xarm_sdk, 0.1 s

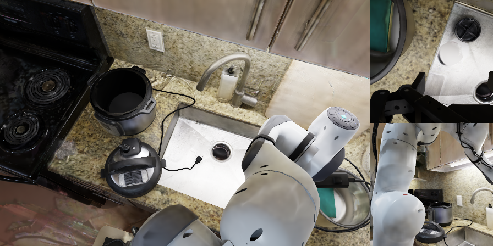R 445 -302 307, -9 -6 -99, -25 97 -4, 78. Camera 142 -7 1114, 44 11 -89, 26 -97 0
arm.set_servo_cartesian([444.7, -302.2, 306.8, -177.9, -5.7, -165.7])
arm.set_gripper_position(786)

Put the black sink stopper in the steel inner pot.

arm.set_servo_cartesian([418.8, -249.3, 242.7, -175.2, -10.0, -161.6])
arm.set_gripper_position(791)
